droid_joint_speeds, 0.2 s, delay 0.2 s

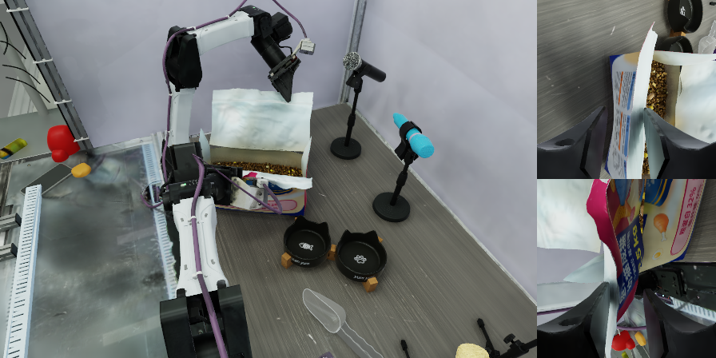R joints 83 71 62 -33 32 102, 102 54 246, 60 57 -57, -25 -54 -80, 33. L joints 19 106 107 -75 50 18, 378 304 256, 41 -67 -61, -28 -73 62, 31. Camera 8 -529 843, 24 65 -72, 94 -34 0

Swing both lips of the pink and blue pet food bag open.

[0.04, -0.07, -0.10, 0.03, 0.05, 0.01, 0.63, 0.03, 0.02, -0.02, 0.04, -0.01, 0.04, 0.63]
